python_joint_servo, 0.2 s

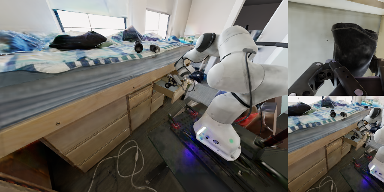R joints -45 64 11 -83 57 153 -21, 639 -375 -459, 55 24 -80, 76 24 60, 49. Camera -48 488 111, 66 -46 -59, -54 -84 4
arm.servo_j([-0.777, 1.117, 0.198, -1.456, 0.995, 2.666, -0.369])
arm.gripper.move(0.049)

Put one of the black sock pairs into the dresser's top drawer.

arm.servo_j([-0.729, 1.251, 0.184, -1.296, 0.981, 2.667, -0.327])
arm.gripper.move(0.011)
